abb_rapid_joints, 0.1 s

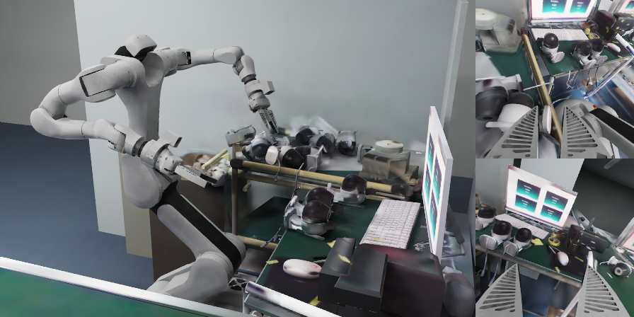R joints -155 5 5 -167 -21 -23 16, 369 -256 198, 94 0 -35, 12 -94 32, 119. L joints 158 63 -79 -122 -70 57 -33, 385 396 186, 52 -38 -76, -41 -90 17, 44. Camera 963 -1603 815, -32 88 -34, 94 35 0
T_ROB_R: MoveAbsJ [-154.6,5.2,5.2,-167.5,-21.0,-22.9,16.3], vmax, fine, tool0;
T_ROB_R: g_MoveTo 118.7;
T_ROB_L: MoveAbsJ [157.8,63.3,-79.4,-122.5,-70.4,56.9,-32.6], vmax, fine, tool0;
T_ROB_L: g_MoveTo 44.3;

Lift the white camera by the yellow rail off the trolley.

T_ROB_L: MoveAbsJ [158.4,74.1,-76.9,-107.8,-63.8,56.8,-45.4], vmax, fine, tool0;
T_ROB_L: g_MoveTo 45.4;
